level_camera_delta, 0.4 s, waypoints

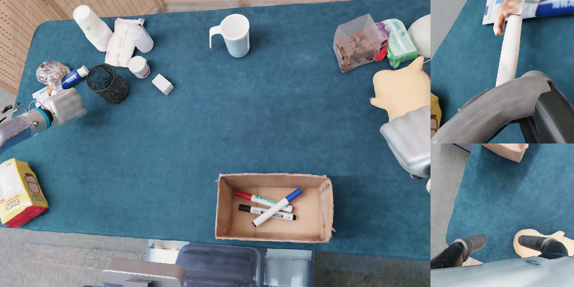R 227 621 148, 3 99 -10, -37 10 93, 43, tips -14 94 121, -31 131 144, -34 76 91, -46 75 79, -60 76 58. L -600 800 358, -61 79 6, 67 48 57, 16, tips 0 98 109, 20 123 138, 25 79 87, 42 76 78, 55 79 64. Camera 859, -18 94 29, 98 18 0

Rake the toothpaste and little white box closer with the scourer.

R500500500500500500505t500500500i500499500l500500500 L521500451499498497484t500500500i500501500
